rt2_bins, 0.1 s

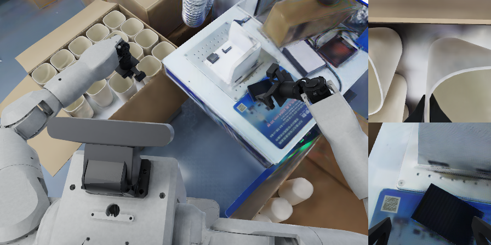R 539 -344 91, 40 57 -72, 84 -55 4, 89. L 655 232 -76, -3 2 -100, -81 58 4, 4. Camera 34 -129 950, 37 8 -93, 10 -99 -4

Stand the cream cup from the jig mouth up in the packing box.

0 128 128 128 128 128 128 0 128 128 120 129 128 128 255
